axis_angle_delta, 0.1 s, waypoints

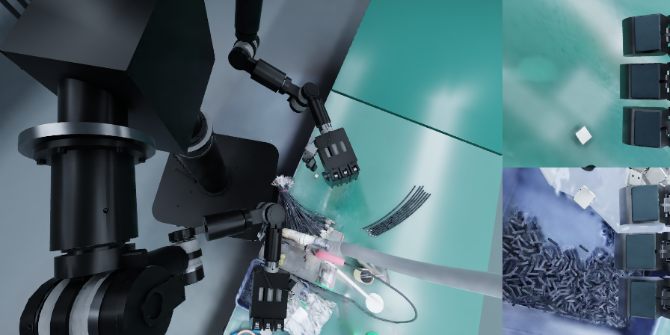R 365 -446 35, 0 15 -99, 54 83 13, 27, tips -111 -69 128, -99 -99 125, -75 -117 125, -53 -136 119. L 458 -1 71, 0 12 -99, 92 -38 -5, 29, tips -112 68 129, -100 102 127, -77 121 127, -53 138 119. Base. Camera 252 -312 920, -6 31 -95, 98 19 0

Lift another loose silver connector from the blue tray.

right position: -0.4 -0.1 -0.7; rotation: 0.12 0.01 -0.99 1.7; gripper: 2.6; thumb: 0.0 0.0 0.0; index: 0.0 0.0 0.0; middle: 0.0 0.0 0.0; ring: 0.0 0.0 0.0
left position: 0.0 0.0 0.0; rotation: -0.25 0.94 0.22 0.3; gripper: 2.8; thumb: 0.0 0.0 0.0; index: 0.0 0.0 0.0; middle: 0.0 0.0 0.0; ring: 0.0 0.0 0.0
base: 0.0 0.0 0.0
